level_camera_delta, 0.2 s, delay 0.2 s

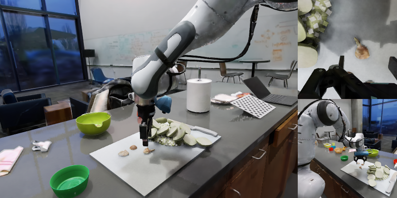R -21 360 677, 0 100 2, -18 2 -98, 75. Camera 429, -1 26 97, 100 4 0

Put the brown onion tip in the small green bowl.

R493501499497498500501
